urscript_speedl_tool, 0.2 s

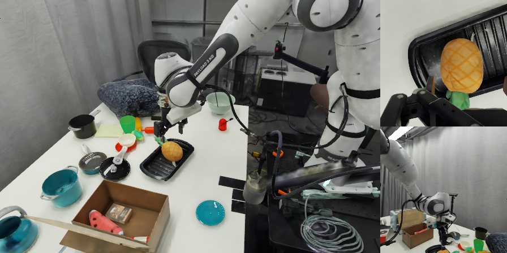R -75 568 709, 1 100 0, -77 1 -64, 87. Camera 686, 0 58 81, 100 0 0

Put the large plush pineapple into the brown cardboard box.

speedl(in_tool([-0.015, -0.002, 0.144, 0.01, -0.02, -0.09]), a=5)
rq_move(0)
